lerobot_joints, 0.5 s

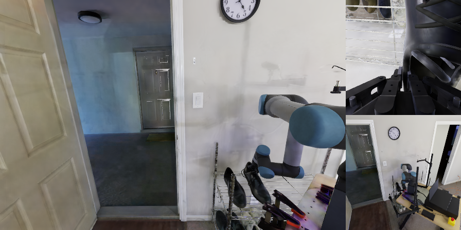R joints -234 3 91 -212 -91 -197, 462 -410 -216, 26 -40 -88, 63 76 -16, 6. Camera 77 637 519, 78 -56 -27, -59 -81 -4
{"j1.pos": -233.7, "j2.pos": 3.3, "j3.pos": 90.6, "j4.pos": -212.2, "j5.pos": -91.3, "j6.pos": -196.9, "grip.pos": 7}

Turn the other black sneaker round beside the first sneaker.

{"j1.pos": -233.7, "j2.pos": 3.8, "j3.pos": 90.5, "j4.pos": -212.2, "j5.pos": -91.1, "j6.pos": -196.9, "grip.pos": 0}
